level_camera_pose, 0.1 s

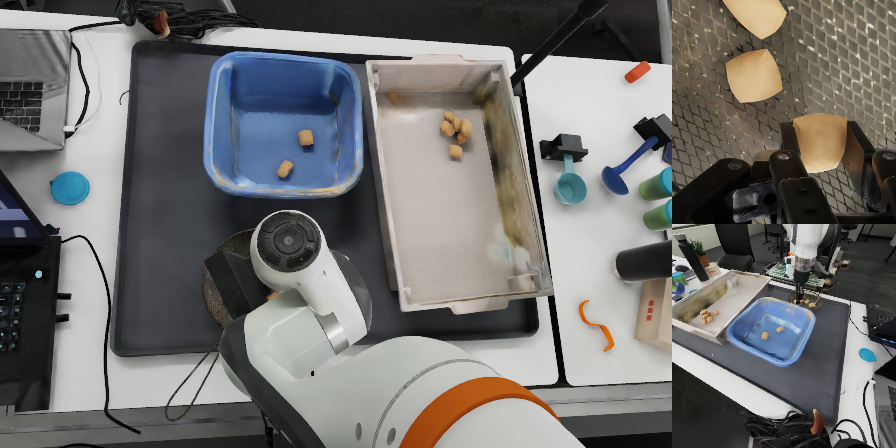R 29 810 99, 0 100 0, -47 0 88, 28. Camera 855, 15 96 24, 99 -16 0
R507702275500600500453500588028

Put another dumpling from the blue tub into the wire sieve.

R509706273500600500453500588028
